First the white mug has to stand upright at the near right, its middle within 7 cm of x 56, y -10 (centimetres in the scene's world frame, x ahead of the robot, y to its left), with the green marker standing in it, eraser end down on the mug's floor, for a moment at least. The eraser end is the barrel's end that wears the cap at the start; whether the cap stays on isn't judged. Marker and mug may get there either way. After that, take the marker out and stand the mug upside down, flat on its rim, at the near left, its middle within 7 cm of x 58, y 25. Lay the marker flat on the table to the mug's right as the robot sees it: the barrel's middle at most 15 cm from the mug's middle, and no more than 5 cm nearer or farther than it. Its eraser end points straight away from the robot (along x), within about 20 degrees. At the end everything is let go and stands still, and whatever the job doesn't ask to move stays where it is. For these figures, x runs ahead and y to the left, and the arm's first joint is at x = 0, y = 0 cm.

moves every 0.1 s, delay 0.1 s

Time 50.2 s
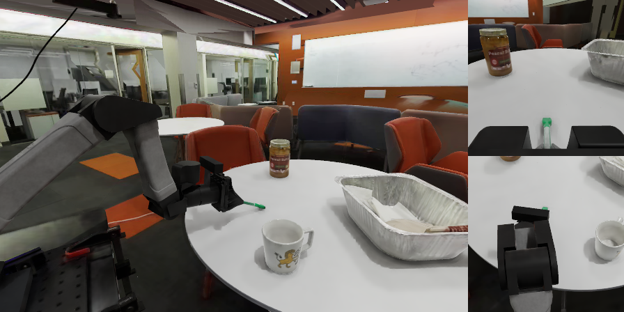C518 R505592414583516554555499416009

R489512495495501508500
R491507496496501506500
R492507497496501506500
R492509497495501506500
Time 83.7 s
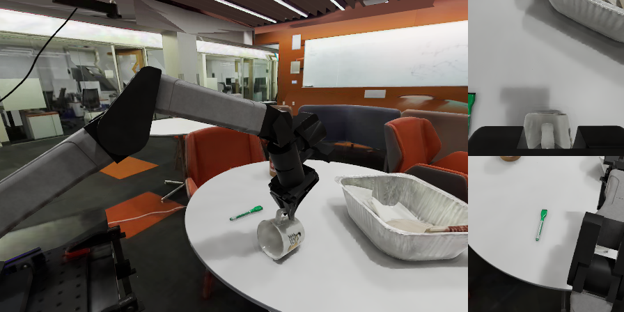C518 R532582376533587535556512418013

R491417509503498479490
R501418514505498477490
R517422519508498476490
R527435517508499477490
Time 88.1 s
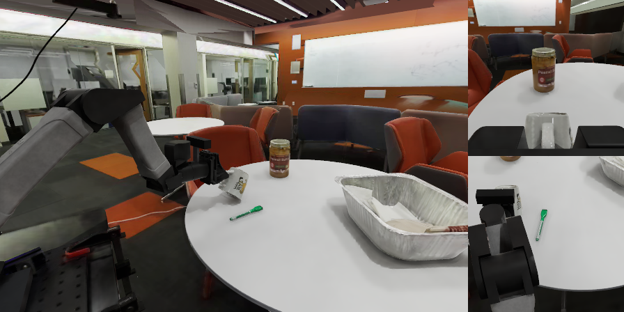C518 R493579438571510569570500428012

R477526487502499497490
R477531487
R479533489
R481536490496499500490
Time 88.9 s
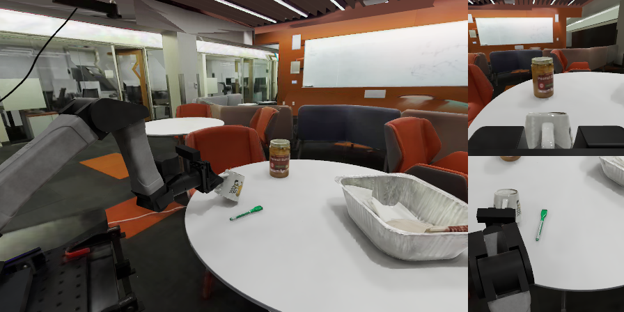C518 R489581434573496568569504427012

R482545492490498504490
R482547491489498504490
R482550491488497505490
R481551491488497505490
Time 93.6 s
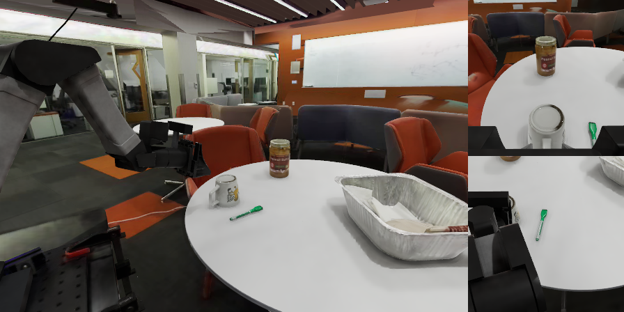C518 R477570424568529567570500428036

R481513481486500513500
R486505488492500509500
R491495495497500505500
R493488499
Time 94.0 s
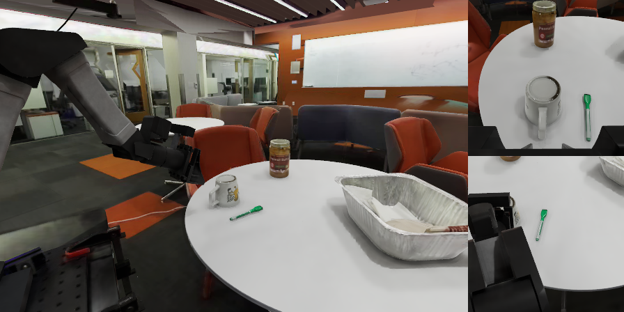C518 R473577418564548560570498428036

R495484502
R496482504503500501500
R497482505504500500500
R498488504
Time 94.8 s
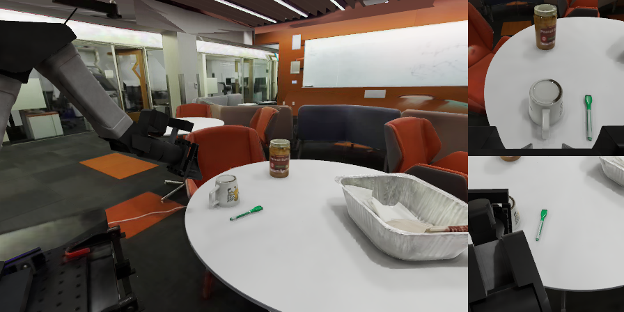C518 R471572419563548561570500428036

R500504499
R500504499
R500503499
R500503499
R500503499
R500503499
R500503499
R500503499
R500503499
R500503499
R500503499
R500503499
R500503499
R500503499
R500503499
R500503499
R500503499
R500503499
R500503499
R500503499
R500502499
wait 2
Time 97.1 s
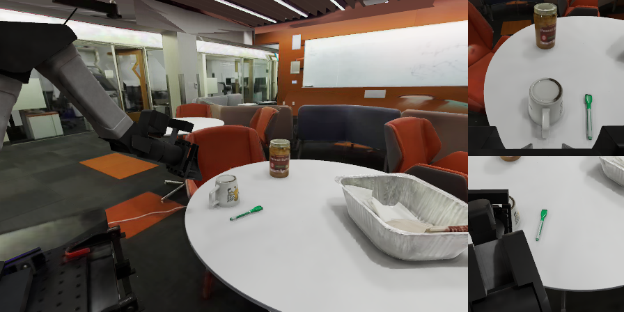C518 R471573419563548561570500428036

done
